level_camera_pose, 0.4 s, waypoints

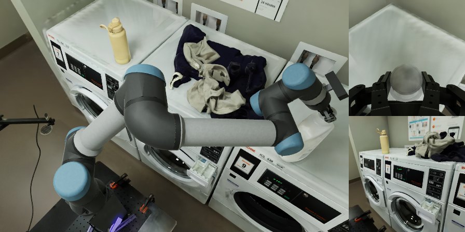R 547 712 489, 70 71 6, 8 0 -100, 43. Camera 1017, 0 83 55, 100 0 0
R637678372570571506508500400043

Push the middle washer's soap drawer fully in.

R637678373571571506508499400085
